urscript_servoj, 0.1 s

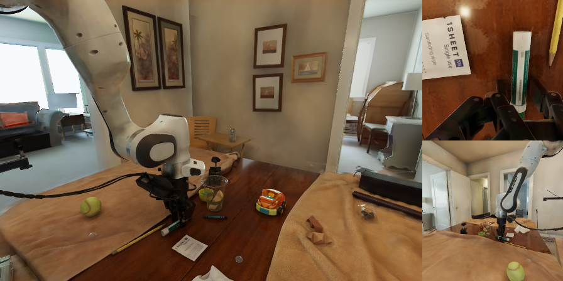R joints 9 22 -3 -138 1 159 -1, 490 52 17, 0 -1 -100, -14 99 -1, 36. Camera 192 -445 445, 64 72 -27, 75 -66 -1
servoj([0.1631, 0.3767, -0.0552, -2.4060, 0.0102, 2.7779, -0.0238])
rq_move(151)

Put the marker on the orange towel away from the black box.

servoj([0.1530, 0.3827, -0.0427, -2.4044, 0.0273, 2.7850, -0.0334])
rq_move(150)
